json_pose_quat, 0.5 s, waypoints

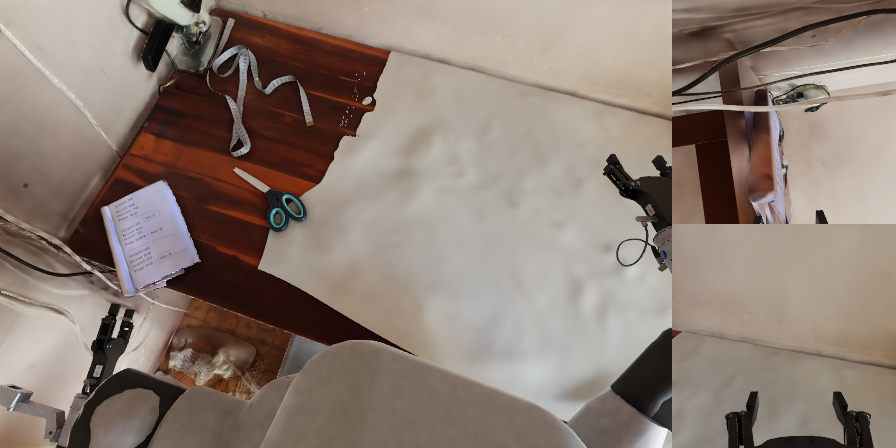R 568 -311 206, 92 28 -26, 29 -96 -2, 70. L 62 478 44, 98 19 -3, 5 -13 99, 52. Camera 106 68 756, 34 11 -94, 32 -95 0
{"right": {"position": [0.568, -0.311, 0.206], "rotation": [0.098, -0.785, -0.107, -0.602], "gripper": 0.070}, "left": {"position": [0.062, 0.478, 0.044], "rotation": [0.404, 0.492, 0.521, 0.568], "gripper": 0.052}}

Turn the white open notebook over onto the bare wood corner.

{"left": {"position": [0.058, 0.477, 0.012], "rotation": [0.428, 0.433, 0.561, 0.561]}}
